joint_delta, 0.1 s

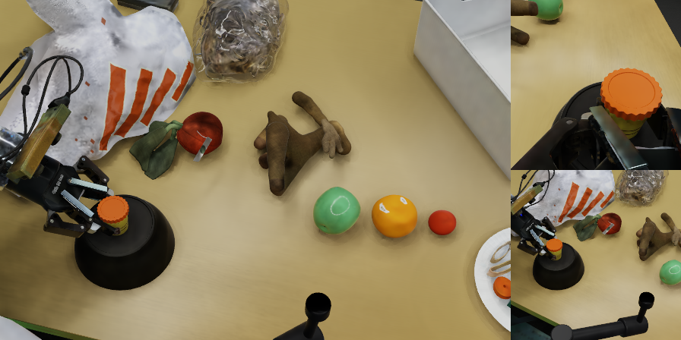R joints -4 -5 31 -156 -53 107 -28, 323 -47 94, 2 -86 -51, -100 -3 1, 40. Camera -236 -450 1124, 56 17 -81, 28 -96 0

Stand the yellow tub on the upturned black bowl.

R504516496514492487514460
